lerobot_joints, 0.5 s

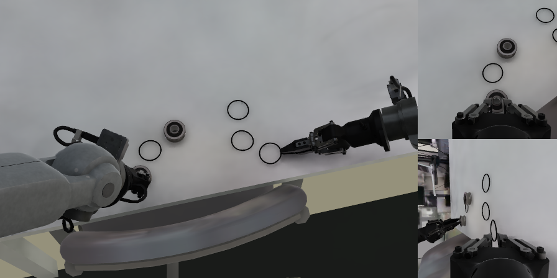R joints 3 49 -110 43 131 -32 -70, 467 -203 17, 10 90 -42, -4 -41 -91, 12. L joints -28 -63 107 -93 -115 17 -24, 476 81 32, 31 -22 -93, -57 -82 0, 19. Camera 119 26 1093, 35 -8 -93, -22 -98 0
{"right_j1.pos": 2.8, "right_j2.pos": 48.9, "right_j3.pos": -110.4, "right_j4.pos": 43.1, "right_j5.pos": 131.4, "right_j6.pos": -32.4, "right_j7.pos": -69.5, "right_grip.pos": 14, "left_j1.pos": -28.5, "left_j2.pos": -62.6, "left_j3.pos": 107.1, "left_j4.pos": -92.8, "left_j5.pos": -115.4, "left_j6.pos": 16.7, "left_j7.pos": -24.0, "left_grip.pos": 21}

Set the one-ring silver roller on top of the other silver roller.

{"right_j1.pos": 2.4, "right_j2.pos": 48.8, "right_j3.pos": -110.5, "right_j4.pos": 42.7, "right_j5.pos": 131.2, "right_j6.pos": -32.8, "right_j7.pos": -70.1, "right_grip.pos": 15, "left_j1.pos": -28.2, "left_j2.pos": -62.5, "left_j3.pos": 107.2, "left_j4.pos": -92.5, "left_j5.pos": -115.5, "left_j6.pos": 17.1, "left_j7.pos": -23.6, "left_grip.pos": 10}
